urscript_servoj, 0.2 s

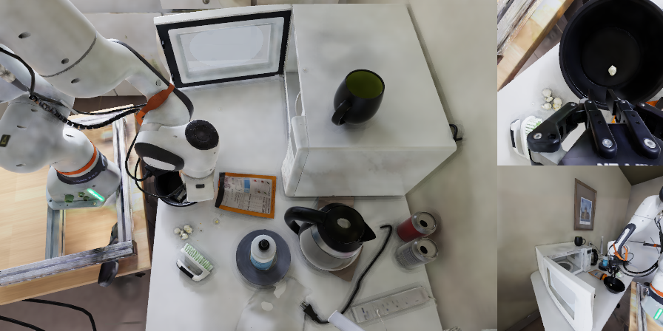R joints -19 -2 -5 -162 -1 148 25, 279 -122 84, -20 9 -98, 74 66 -10, 24. Camera 357 -515 960, 11 45 -89, 97 -24 0
servoj([-0.3372, -0.0387, -0.0789, -2.8339, -0.0202, 2.5895, 0.4394])
rq_move(186)

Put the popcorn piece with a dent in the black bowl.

servoj([-0.4184, -0.0503, -0.1718, -2.8318, -0.0204, 2.5718, 0.2246])
rq_move(185)
